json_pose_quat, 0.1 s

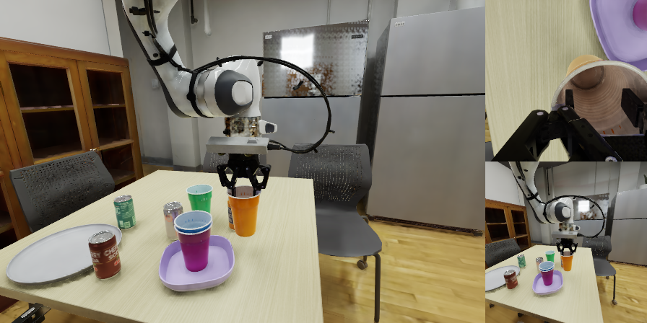R 565 -186 158, -1 -1 -100, -1 100 -1, 52. Camera 1 -323 420, 94 23 -26, 23 -97 -3
{"arm": {"position": [0.565, -0.186, 0.158], "rotation": [0.005, 0.004, -1.000, 0.003], "gripper": 0.052}}

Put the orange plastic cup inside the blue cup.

{"arm": {"position": [0.567, -0.187, 0.157], "rotation": [0.004, 0.004, -1.000, 0.004], "gripper": 0.053}}
